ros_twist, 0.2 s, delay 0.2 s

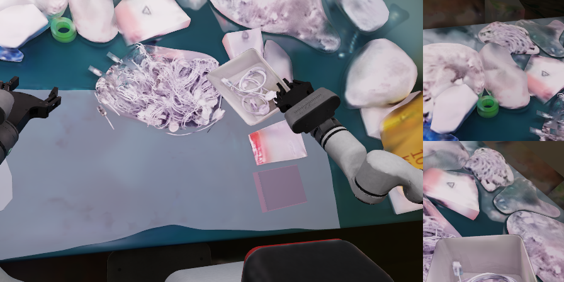R 457 -207 219, 80 8 -59, 46 -72 52, 13. L 419 328 225, 78 -21 -60, -26 -97 0, 64. Camera 153 197 858, 24 -30 -92, -8 -95 29

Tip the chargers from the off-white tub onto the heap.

right_twist: {linear: {x: 0.048, y: 0.083, z: 0.023}, angular: {x: -0.39, y: 0.09, z: 0.18}}
right_gripper: {position: 0.000}
left_twist: {linear: {x: 0.000, y: 0.000, z: 0.000}, angular: {x: 0.00, y: 0.00, z: 0.00}}
left_gripper: {position: 0.064}
